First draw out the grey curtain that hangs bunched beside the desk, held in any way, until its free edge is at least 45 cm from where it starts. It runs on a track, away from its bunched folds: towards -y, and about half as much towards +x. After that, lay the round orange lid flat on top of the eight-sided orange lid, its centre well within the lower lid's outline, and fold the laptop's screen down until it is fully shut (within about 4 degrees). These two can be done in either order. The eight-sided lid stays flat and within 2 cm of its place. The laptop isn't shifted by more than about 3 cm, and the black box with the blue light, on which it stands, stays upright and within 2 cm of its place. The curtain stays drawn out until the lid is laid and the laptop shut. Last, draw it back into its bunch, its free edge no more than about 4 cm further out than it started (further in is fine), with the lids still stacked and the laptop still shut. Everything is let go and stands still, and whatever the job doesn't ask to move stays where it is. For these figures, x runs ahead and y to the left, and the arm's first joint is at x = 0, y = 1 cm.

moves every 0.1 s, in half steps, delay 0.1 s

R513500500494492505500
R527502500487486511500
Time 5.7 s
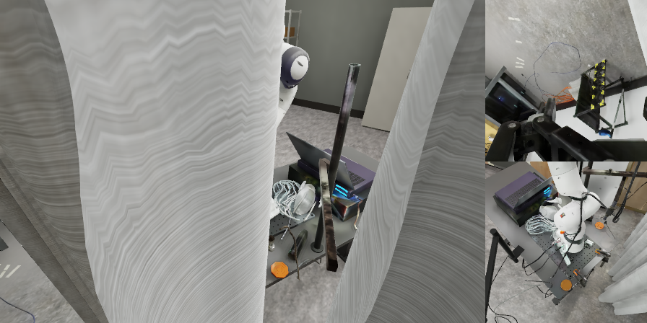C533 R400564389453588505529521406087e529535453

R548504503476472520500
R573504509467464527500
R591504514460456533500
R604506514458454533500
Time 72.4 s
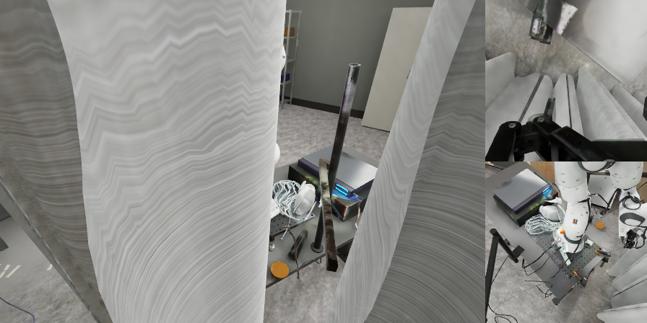C533 R476681370503600504590499457087e505531441

R334396569478532519500
R341394579479528521500
R346390586479528521500
R354388593478524524500
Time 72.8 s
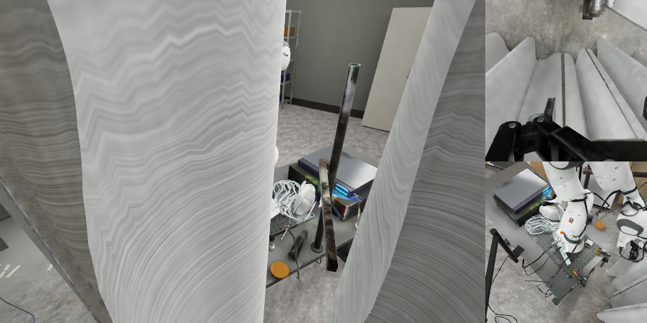C533 R451667378496600493582499442087e512532456

R359386599478524524500
R363384602479520526500
R365384603479518526500
R366380600479512526492
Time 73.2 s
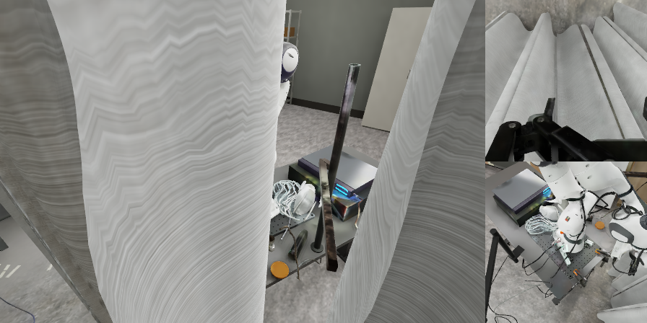C533 R430651390485597481573498432087e523536466

R364376599479510526492
R363374598480506527480
R363372598480504527488
R363372598480500527476
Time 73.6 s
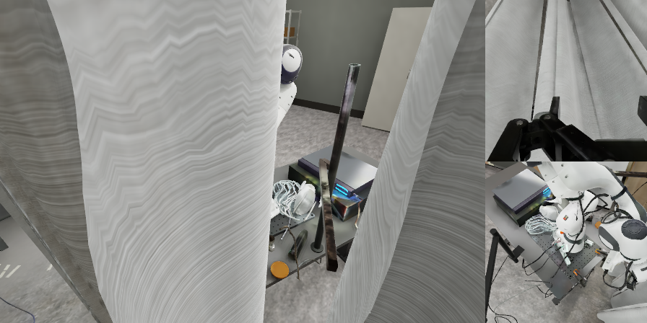C533 R413637401474592471570497429079e529540472

R365370597478498528487
R365370592478494528476
R367368582475492527487
R364368577474492528476
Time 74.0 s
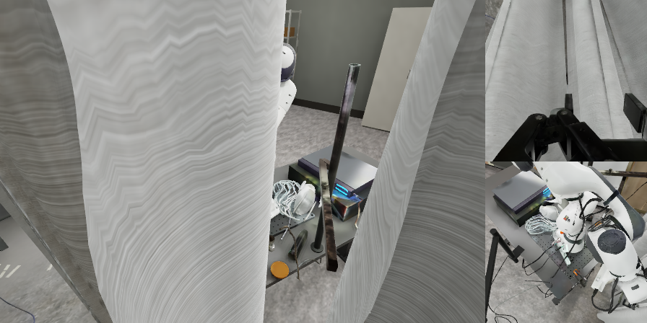C533 R393620416462584460570498429055e528542478

R363368575473490526487
R359370577475490526479
R358370578475488526490
R356370579476486523484
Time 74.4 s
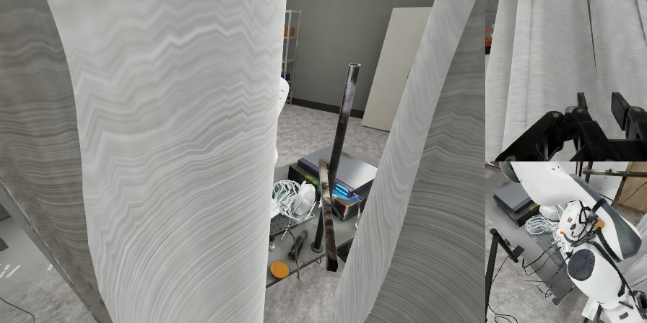C533 R372600429452569445574498433027e517544488

R356370579476486523492
R353368578474484524485
R353366578475484526492
R366372572474484524487
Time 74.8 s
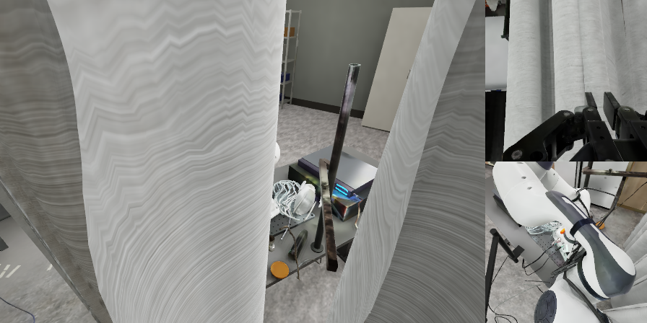C533 R351584440449555434579498438011e502548495

R378380566476484523494
R404398555478486519492
R425412547481488516500
R454436533486492513500
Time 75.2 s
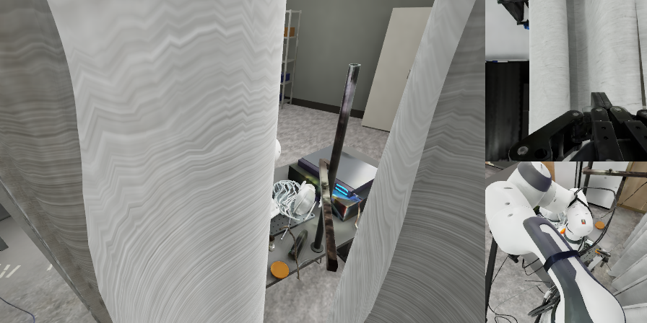C533 R334571449450544425583499444001e486554500

R476452523491496509500
R493464517495498507500
R500470513498498505500
R500472513
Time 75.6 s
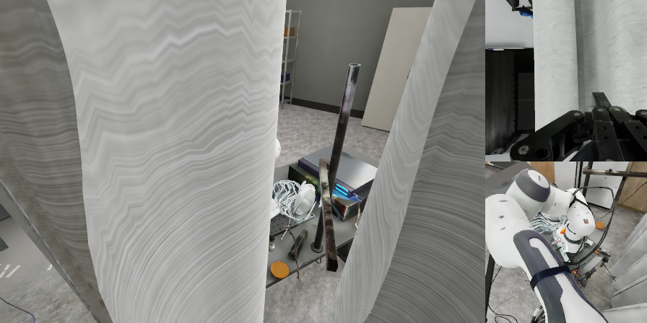C533 R329567451451539422584498446000e480558502

R500474513
R499476512
R500484504
R502490499
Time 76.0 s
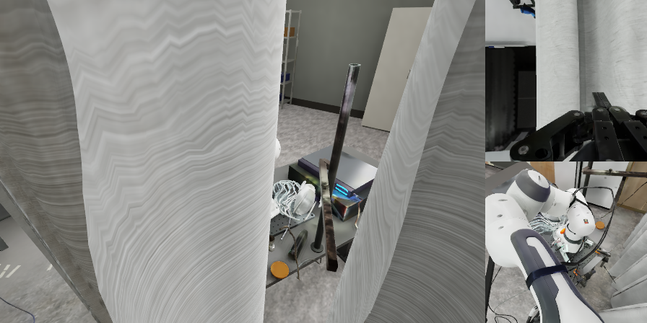C533 R329565452451538422584499446000e480558502

R501496497
hold
hold
R500504500
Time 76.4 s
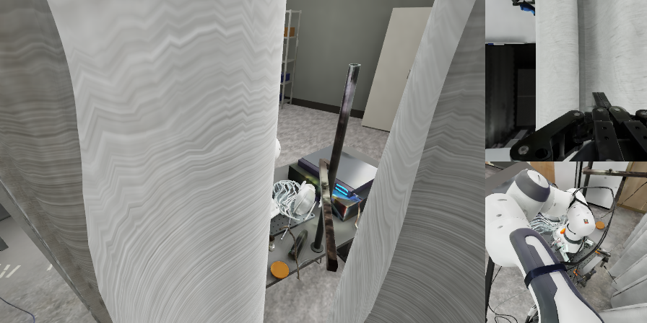C533 R329564452451537422584499446000e480558502

R500504500
hold
hold
hold
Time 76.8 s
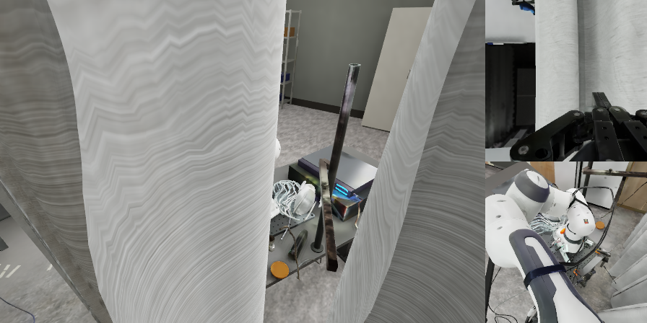C533 R329564452451537421585499447000e480559502

hold
hold
R487502482
R474502464
R452502439
